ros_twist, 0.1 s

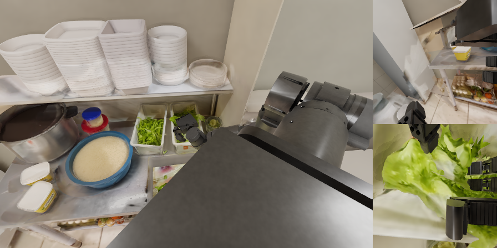R 473 -564 76, -9 -2 -100, -53 85 3, 68, tips -59 -53 144, -78 -131 143, -55 -151 141, -5 -90 64. L 437 390 193, 80 33 -50, 32 -94 -11, 129, tips -62 47 147, -94 191 126, -74 219 119, -11 105 32. Base. Head -48 48. Camera 36 -44 893, 43 -53 -73, -77 -64 1

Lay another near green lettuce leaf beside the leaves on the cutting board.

right_twist: {linear: {x: 0.001, y: -0.002, z: -0.017}, angular: {x: 0.00, y: 0.00, z: 0.00}}
right_gripper: {position: 0.069}
right_thumb: {thumb_x: 0.000, thumb_y: 0.000, thumb_z: 0.000}
right_index: {index_x: 0.000, index_y: 0.000, index_z: 0.000}
right_middle: {middle_x: 0.000, middle_y: 0.000, middle_z: 0.000}
right_ring: {ring_x: 0.000, ring_y: 0.000, ring_z: 0.000}
left_twist: {linear: {x: 0.000, y: 0.000, z: 0.000}, angular: {x: 0.00, y: 0.00, z: 0.00}}
left_gripper: {position: 0.129}
left_thumb: {thumb_x: 0.000, thumb_y: 0.000, thumb_z: 0.000}
left_index: {index_x: 0.000, index_y: 0.000, index_z: 0.000}
left_middle: {middle_x: 0.000, middle_y: 0.000, middle_z: 0.000}
left_ring: {ring_x: 0.000, ring_y: 0.000, ring_z: 0.000}
cmd_vel: {linear: {x: 0.000, y: 0.000}, angular: {z: 0.00}}
head: {pan: 0.00, tilt: 0.00}
